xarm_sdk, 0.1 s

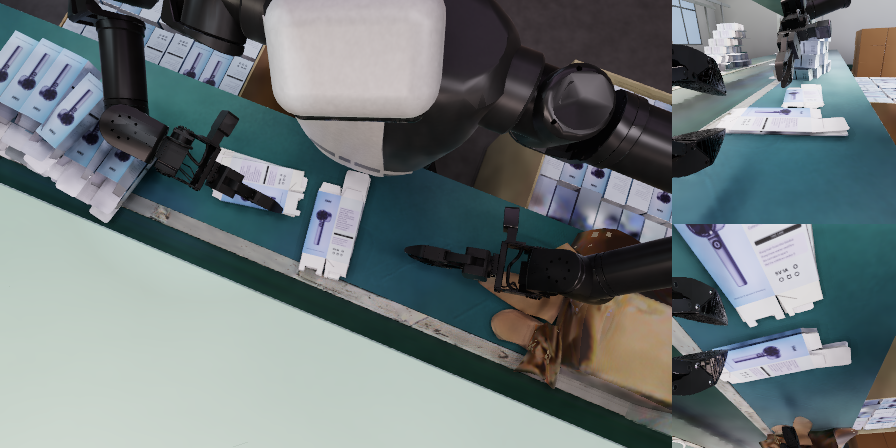R 175 -148 66, 0 76 -65, 13 64 76, 26. L 159 175 98, 13 -92 -37, -5 37 -93, 35. Camera 322 58 1015, -17 -6 -98, -38 93 0
right.set_servo_cartesian([174.8, -147.8, 65.6, 130.6, -5.9, 175.0])
right.set_gripper_position(240)
left.set_servo_cartesian([159.0, 175.0, 98.5, -111.8, 0.2, -172.0])
left.set_gripper_position(320)

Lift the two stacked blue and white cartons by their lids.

right.set_servo_cartesian([156.7, -188.6, 59.7, 139.5, -11.9, 161.0])
right.set_gripper_position(432)
left.set_gripper_position(316)
